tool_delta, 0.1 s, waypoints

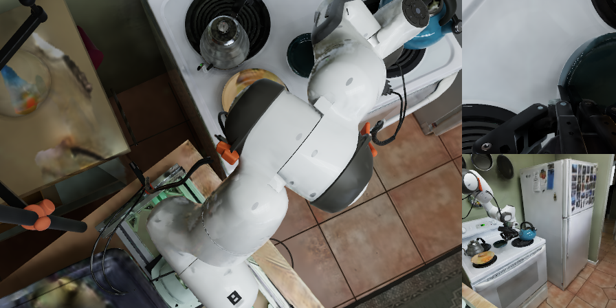R 269 1141 469, -25 96 9, -90 -27 34, 7. Camera 1229, 0 98 19, 100 0 0

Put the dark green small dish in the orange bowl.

R495502502498500500493
